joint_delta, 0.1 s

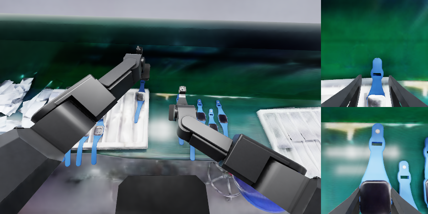R joints -20 12 58 -84 -29 -56 54, 523 -70 41, 47 -2 -88, -5 -100 0, 40. L joints 43 -8 -49 52 41 27 -58, 700 111 84, 38 -2 -92, -7 -100 0, 42. Torso joints 20. Base. Camera 220 24 625, 50 -1 -87, -1 -100 1

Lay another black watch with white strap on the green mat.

R503500499500500500500460 L500500499499501500500502 B500500500
